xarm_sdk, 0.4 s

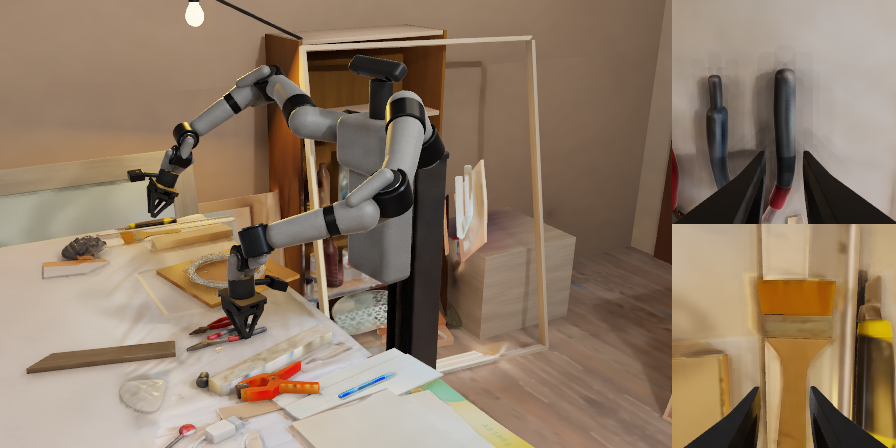R 395 -586 83, 40 -16 -90, -17 -98 9, 29. L 486 99 17, -1 1 -100, -4 100 1, 23. Base. Camera 1194 1408 805, -55 -76 -34, -81 59 0
right.set_servo_cartesian([395.1, -586.1, 83.1, 174.0, -25.0, -7.0])
right.set_gripper_position(278)
left.set_servo_cartesian([485.6, 99.5, 16.9, 179.1, -0.5, -177.7])
left.set_gripper_position(215)
base.move(0.0, 0.0, 0.0)

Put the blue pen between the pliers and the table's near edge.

right.set_servo_cartesian([395.1, -586.1, 83.0, 173.9, -24.9, -6.9])
right.set_gripper_position(276)
left.set_servo_cartesian([487.6, 98.9, 17.9, 179.4, -0.3, -177.6])
left.set_gripper_position(227)
